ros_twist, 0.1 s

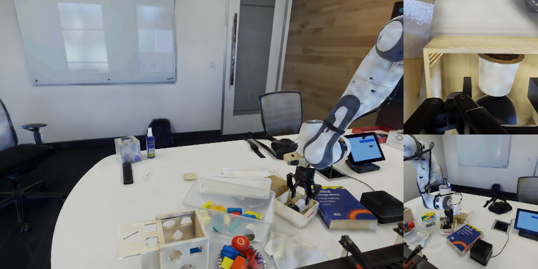R 544 -48 63, 0 -1 -100, -91 -41 1, 57. Camera -152 610 667, 89 -28 -35, -29 -96 2

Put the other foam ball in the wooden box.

twist: {linear: {x: -0.004, y: 0.036, z: 0.255}, angular: {x: -0.16, y: 0.07, z: 0.18}}
gripper: {position: 0.056}
